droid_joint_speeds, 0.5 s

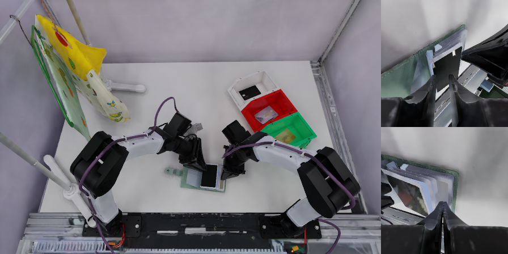R joints 36 90 47 -34 -15 46, 176 -87 25, 1 35 -94, -14 -93 -35, 0. L joints -38 103 55 -15 36 -38, 204 -10 41, -9 -69 -72, -12 -71 70, 17. Camera -134 2 972, 48 3 -88, 1 -100 -3

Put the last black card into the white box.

[0.00, 0.00, 0.00, 0.00, -0.01, 0.00, 1.00, -0.01, 0.03, 0.01, 0.02, 0.00, -0.01, 0.79]
